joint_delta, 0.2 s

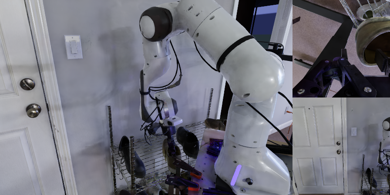R joints -12 49 -17 -134 36 157 101, 264 -232 -128, -32 15 -94, 25 -94 -24, 49. Camera 86 527 471, 39 -86 -34, -91 -41 0

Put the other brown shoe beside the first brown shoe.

R469534531515521534477501
